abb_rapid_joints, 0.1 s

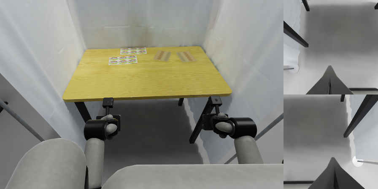R joints 30 17 8 -142 11 70 -1, 447 -240 25, 64 0 -77, 0 -100 0, 0. L joints 31 13 2 -143 7 70 2, 446 210 23, 65 0 -76, 1 -100 0, 0. Torso joints 594. Base. Camera 63 64 592, 70 1 -71, 0 -100 -1
T_ROB_R: MoveAbsJ [29.6,17.1,7.9,-142.3,10.8,69.6,-0.9], vmax, fine, tool0;
T_ROB_R: g_MoveTo 0.0;
T_ROB_L: MoveAbsJ [30.7,13.5,2.3,-142.9,6.8,69.6,1.7], vmax, fine, tool0;
T_ROB_L: g_MoveTo 0.0;
Set_torso [593.6];
Set_base [0.0,0.0,0.0];

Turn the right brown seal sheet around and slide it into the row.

Set_torso [607.6];
